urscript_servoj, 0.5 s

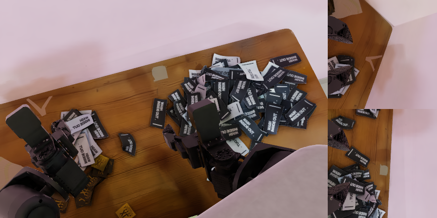R joints 16 0 24 -137 -17 69 -32, 379 -59 114, 70 8 -71, 10 -99 -1, 66. L joints 4 24 -9 -121 68 44 69, 453 272 107, 63 28 -72, 39 -92 -1, 46. Camera 154 57 890, 33 -10 -94, -29 -96 0
servoj([0.2874, -0.0054, 0.4151, -2.3981, -0.2918, 1.2036, -0.5517]) # right
rq_move(74) # right
servoj([0.0688, 0.4258, -0.1527, -2.1086, 1.1939, 0.7614, 1.2007]) # left
rq_move(127) # left

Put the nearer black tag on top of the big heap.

servoj([0.1605, -0.0024, 0.5665, -2.1555, -0.5053, 1.0432, -0.8514]) # right
rq_move(98) # right
servoj([0.0811, 0.4239, -0.1012, -2.1091, 1.2050, 0.7365, 1.2107]) # left
rq_move(129) # left
